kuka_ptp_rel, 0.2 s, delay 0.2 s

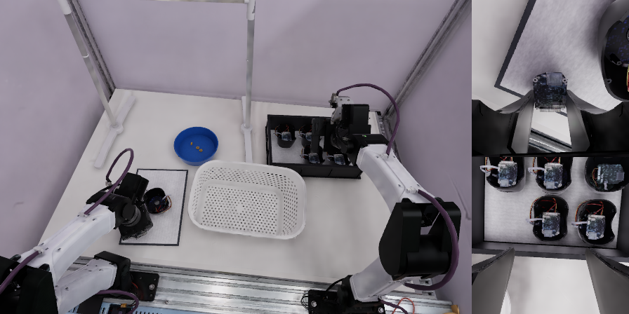R joints 7 93 71 -22 -1 0, 433 -250 167, 72 9 -69, 12 -99 0, 78. L joints -10 58 26 -45 -15 -42, 153 296 29, 27 19 -95, 56 -83 -1, 35. Camera -128 1 874, 56 3 -83, 9 -100 3

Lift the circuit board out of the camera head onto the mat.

R: GRIP(76.6)
L: PTP_REL {A1 -0.28, A2 0.42, A3 0.21, A4 -0.45, A5 -0.59, A6 -0.69}
L: GRIP(51.6)
